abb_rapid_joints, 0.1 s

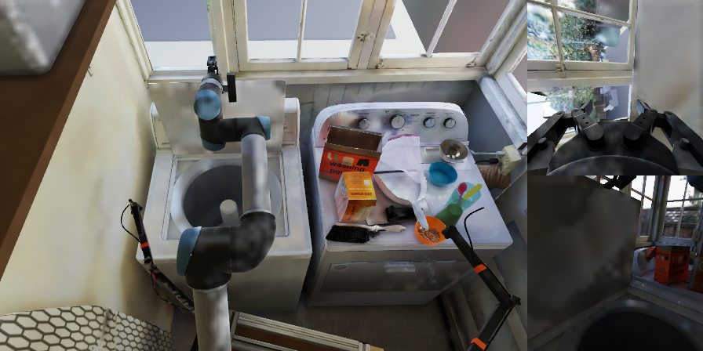R joints -177 -48 46 -158 -91 90, 933 179 474, 94 3 -33, -33 -1 -94, 85. Camera -60 4 1242, 58 1 -81, 0 -100 -1
MoveAbsJ [-176.9,-47.8,45.6,-158.2,-91.2,90.3], vmax, fine, tool0;
g_MoveTo 84.9;

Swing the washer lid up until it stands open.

MoveAbsJ [-176.9,-43.7,38.2,-155.8,-91.2,90.2], vmax, fine, tool0;
g_MoveTo 85.0;
